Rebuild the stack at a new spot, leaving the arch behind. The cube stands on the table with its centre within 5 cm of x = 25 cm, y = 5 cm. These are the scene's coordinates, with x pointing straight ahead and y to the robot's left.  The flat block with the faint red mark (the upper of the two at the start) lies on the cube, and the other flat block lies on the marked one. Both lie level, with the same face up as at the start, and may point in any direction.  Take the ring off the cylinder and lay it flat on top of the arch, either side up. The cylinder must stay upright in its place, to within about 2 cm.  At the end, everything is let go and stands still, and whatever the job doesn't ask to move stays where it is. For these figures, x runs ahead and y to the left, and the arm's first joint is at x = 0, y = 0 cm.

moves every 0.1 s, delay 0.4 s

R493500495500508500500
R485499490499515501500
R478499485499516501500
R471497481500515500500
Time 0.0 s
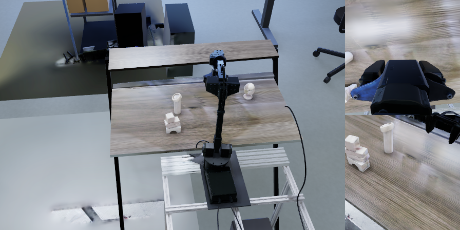C545 R544741527501600505400501498056

R469497479500514500500
R470497480500514500500
R470497480501514500500
R470498480501514500500
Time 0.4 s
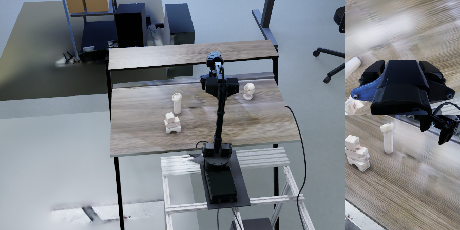C545 R539741523501600503403501523056

R470498480501514501500
R470499480500514501500
R470499480500514500500
R469499480500515500500
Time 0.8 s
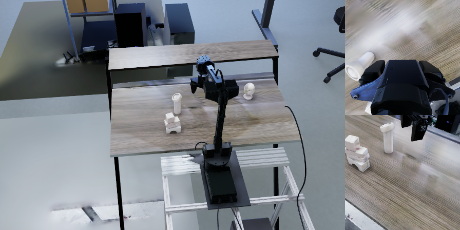C545 R527741514502600501412501547056

R469499479500514501500
R470500478500513501500
R470501478500514501500
R472501480500512501500
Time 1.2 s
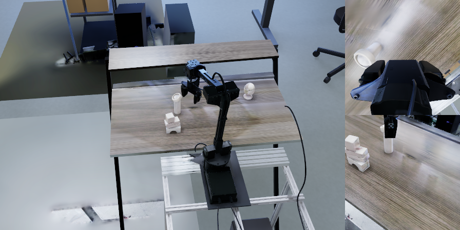C545 R516741507502600501428501569056

R481501486500506500500
R484501489500505501500
R485502490500507501500
R486502490500506501500
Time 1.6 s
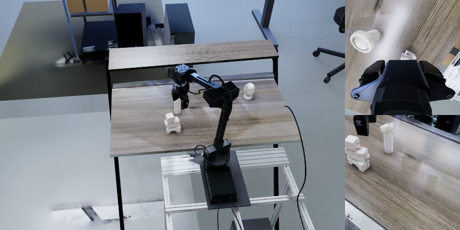C545 R505741499502600500447501585056

R488502491500504501500
R490503492500504501500
R494502495
R497504497
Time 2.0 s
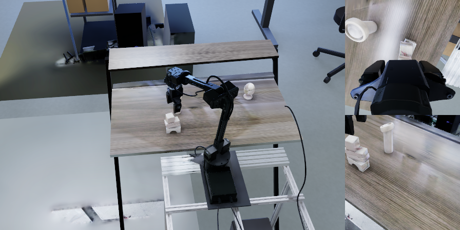C545 R499741495502600500457500591056

R498506499
R498508498
R498509498
R499508498
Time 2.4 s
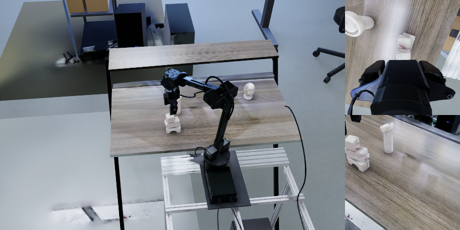C545 R496742493501600501462500593056

R499505498
R498502498
R498502498
R498502499
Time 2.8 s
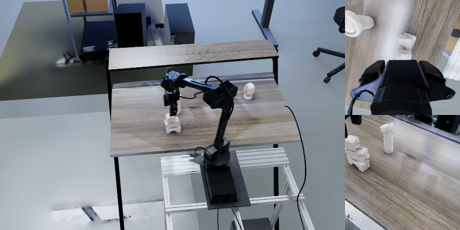C545 R496744493501600502462499593056

hold
hold
hold
hold
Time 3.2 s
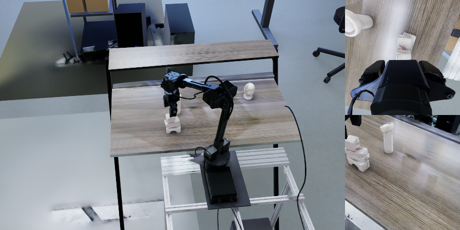C545 R496744493501600501462499593056

R501510500
R501520500
R502524498
R501522499
R501515500
R501509500
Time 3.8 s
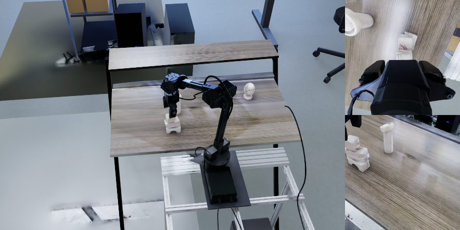C545 R496747493500600502462498593056

R501504500500501499461
R500502500500500500461
R500500500500500500475
R501500500500500500491
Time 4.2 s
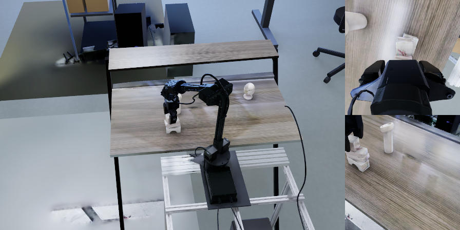C545 R496755493500600501462499593056

R500500500500500500491
R500500500500500500491
R498493503501500501490
R496486505502500502490
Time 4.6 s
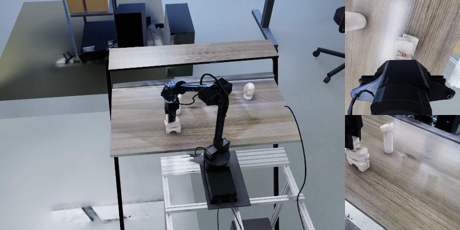C545 R496755493500600501462499593028

R497478504501500500490
R498473503499500499490
R499480502
R499490502
R500496500
R500496501
R500497501
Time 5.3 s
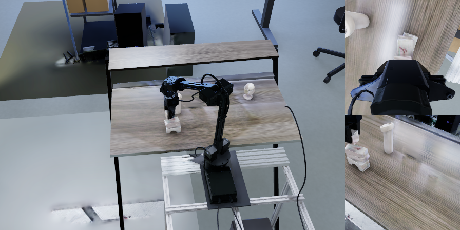C545 R495750493501600500462501593028

R500496501
R500497500
R500498500
hold
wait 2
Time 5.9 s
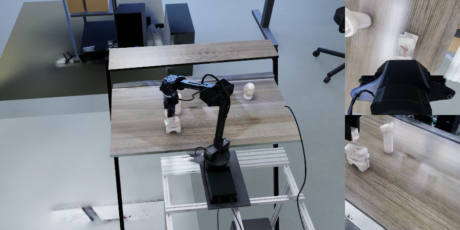C545 R495749494501600500462500593028

R514499505500502500490
R527499509500503500490
R535502512500504500490
R539508512499505499490
R537511511499505499490
R533517511500505500490
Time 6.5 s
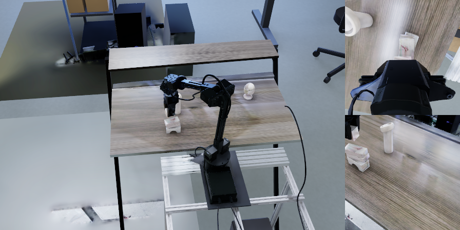C545 R496747495500600501462499592028

R530523510500505500490
R529527508499505500490
R521529505499505500490
R513529502499504499490
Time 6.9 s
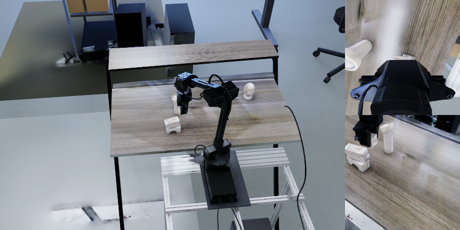C545 R510750499501600500465501594028

R508525500498503499490
R507521500
R506518500
R506516499
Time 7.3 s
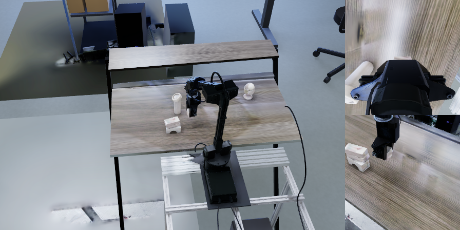C545 R518758503500600502469498595028

R505511499
R504510498
R503511498
R503511498
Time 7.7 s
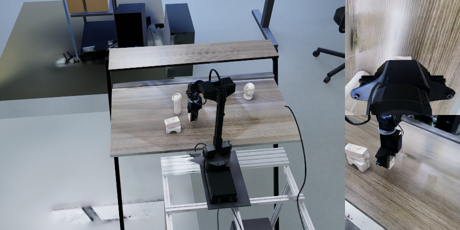C545 R519765503501600501470499595028

R503511499
R503511498
R503508498
R503505498
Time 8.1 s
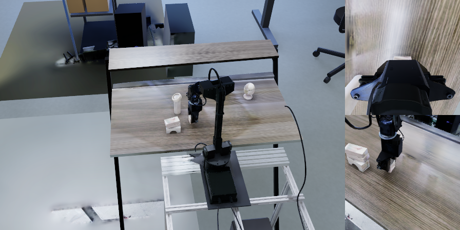C545 R520767503501600501470499596028

R502504498
R502504498
R503504499
R503504499
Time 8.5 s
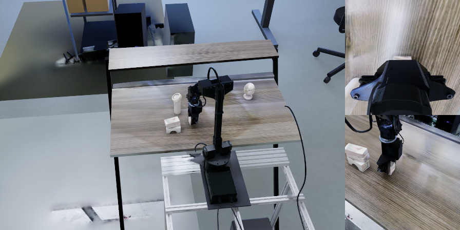C545 R520770503501600501470500595028

R502503499
hold
hold
hold
R500500500500501501517
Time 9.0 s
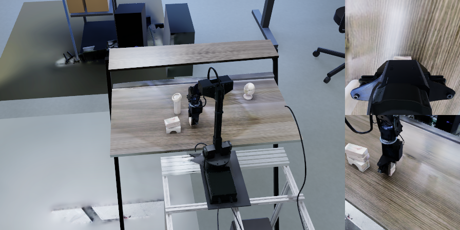C545 R520770503501600500471500596028

R500500499500501500517
R500500499500500500512
hold
hold
hold
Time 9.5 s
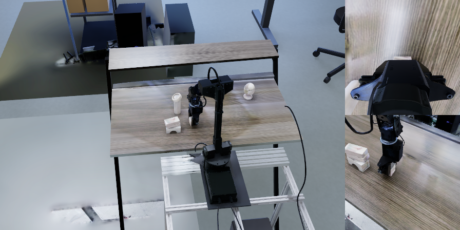C545 R521770503501600500471500596036

hold
R499484504502500500513
R498469507503500501513
R493457503502499501508
R488453500502497501500
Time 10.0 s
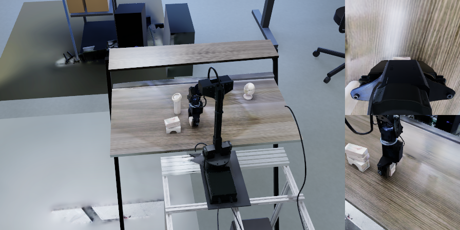C545 R521771503501600500471500596043

R479457493502496500500
R471461489502496500500
R465473485501494500500
R465482485501494500500
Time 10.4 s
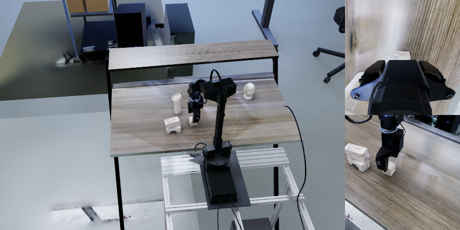C545 R520761503501600499471501596055

R471489486500494500500
R477498488500495500500
R481504491500496500500
R483506492500497500500
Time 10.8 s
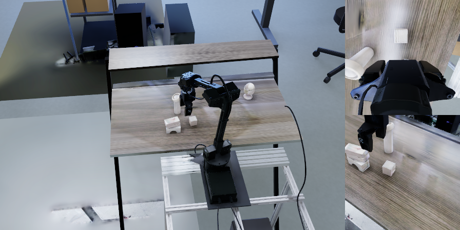C545 R510749499500600500469500595055

R486506493
R488506494500497500500
R490504495
R494505497
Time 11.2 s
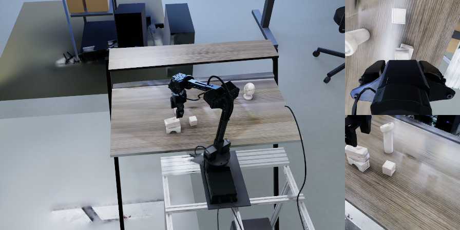C545 R502748494500600500465500594055

R497506499
R498507499
R499508499
R499506498
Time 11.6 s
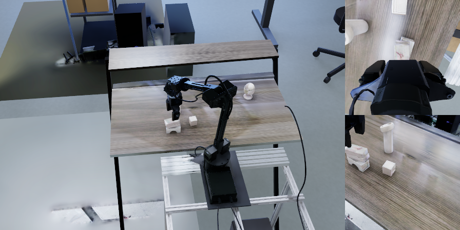C545 R498749493500600501463500593055

R499503498
R498501499
R498501499
hold
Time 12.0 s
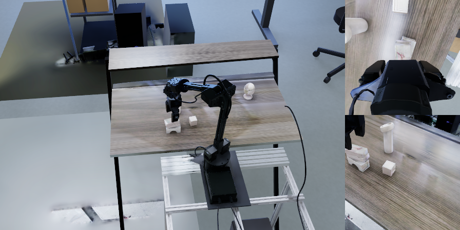C545 R498752493500600501463499593055

hold
hold
hold
hold
R500507500
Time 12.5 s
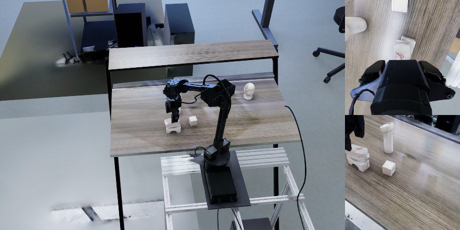C545 R498752493500600500463500593055

R501514500
R501517499
R501517499
R501512499
R501508499
R500503500500500500463
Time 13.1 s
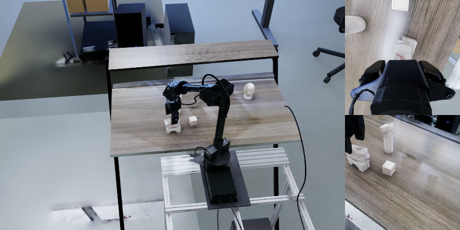C545 R498756493500600501462499593055

R500501500500500499463
R501500500500501499475
R500500499500500500490
R500500500500500500490
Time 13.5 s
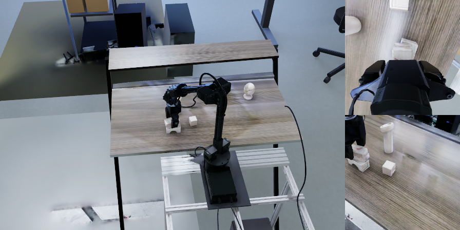C545 R498760493500600501462499593049

R500500500500500500490
R498493503501500501490
R496486506502500502490
R496479505501500501490
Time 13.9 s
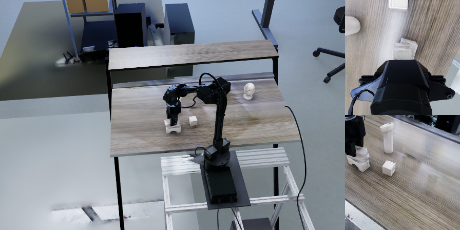C545 R498760493500600501463499593028

R498474502499500499490
R499480502
R498490502
R500496501
R500496501
R500496501
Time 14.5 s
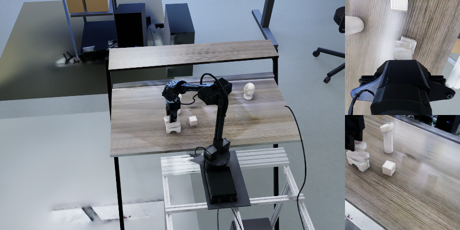C545 R497755493501600499463501593028

R500496501
R499496502
R500498501
hold
hold
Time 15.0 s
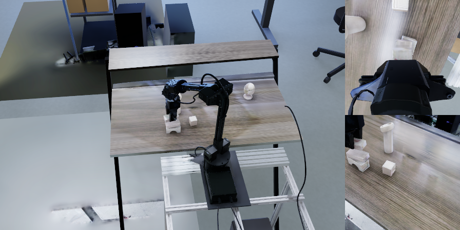C545 R497754493501600499463501593028

hold
R510495503499501500490
R520490508500503500490
R528492511500505500490
R535496514500506500490
R530500512500505500490
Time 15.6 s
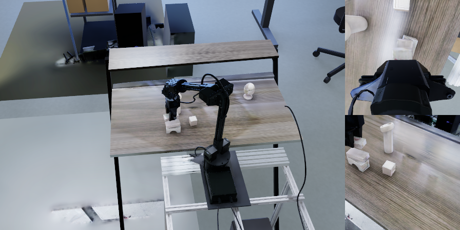C545 R497753493501600500463501593028

R530507510500505500490
R532514510499504500490
R527513508499505500490
R519517506500505500490
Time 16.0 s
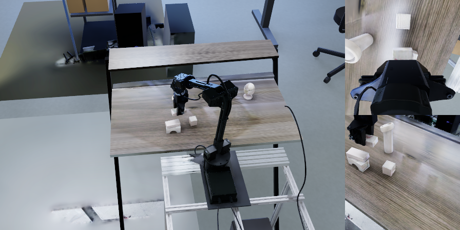C545 R506749498500600501466499594028

R512521504500504500490
R510521502499503500490
R508518501
R507515501
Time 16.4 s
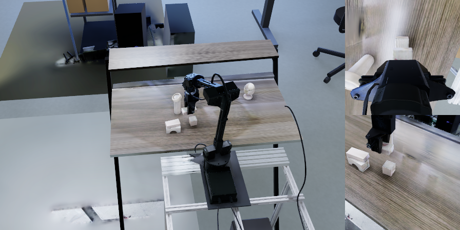C545 R516752501500600501470499595028

R506512500498502500490
R504511500
R502511500
R502512499
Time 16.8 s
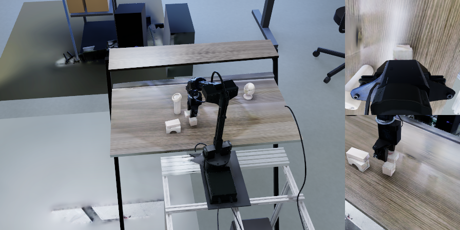C545 R519758503500600502472498596028

R502512499
R502511498
R502507498
R502505499
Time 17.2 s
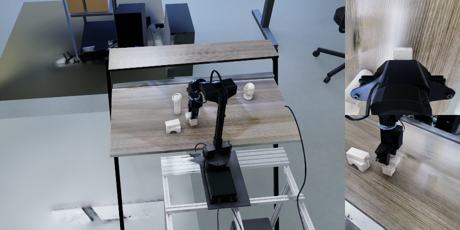C545 R520761503500600501473499596028

R501504500
R501504499
R502504499
R502503500
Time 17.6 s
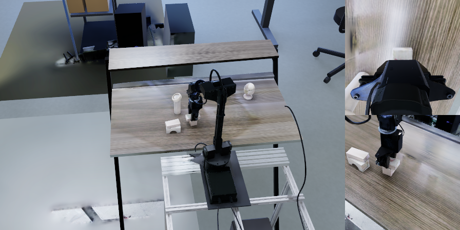C545 R520763503501600501473500596028

R501503499
R500502499
hold
hold
hold
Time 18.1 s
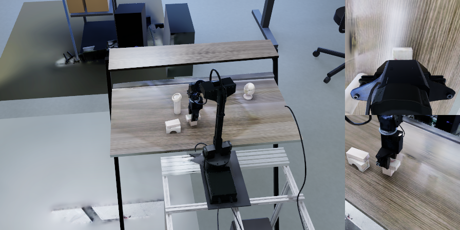C545 R520764503501600500473500596028

R500500500501500500516
R500500500500500500516
R500500500500500500512
hold
hold
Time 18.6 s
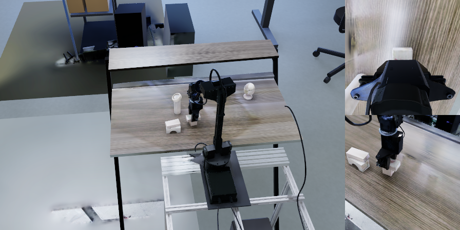C545 R520764503501600500473500596030

hold
hold
R499487503501500500513
R498475507503500501513
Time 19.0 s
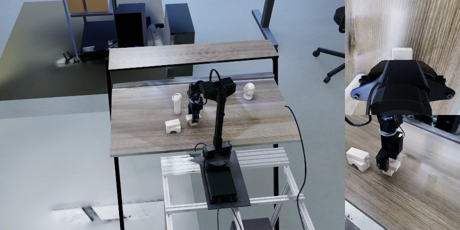C545 R520764503501600501473500596043

R488463500502499500507
R478454494502498500500
R470466488502496500500
R464480485502495501500
R465489483500495500500
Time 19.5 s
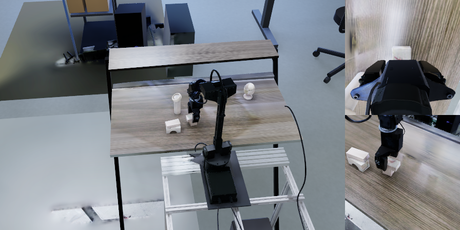C545 R520760503501600499474501597054

R478492490501496500500
R483501492501496500500
R484508492
R483510491500497500500
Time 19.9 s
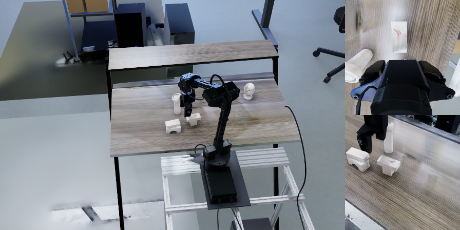C545 R510750498501600499473501596055

R485509493500496500500
R489509494
R491508494
R493505495
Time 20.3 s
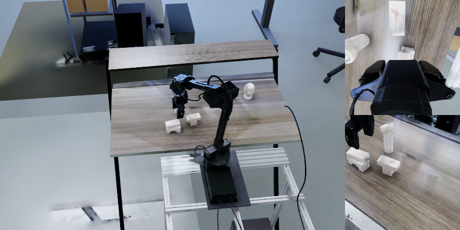C545 R503749495500600501471499596055

R496505498
R498507499
R499509498
R499509498
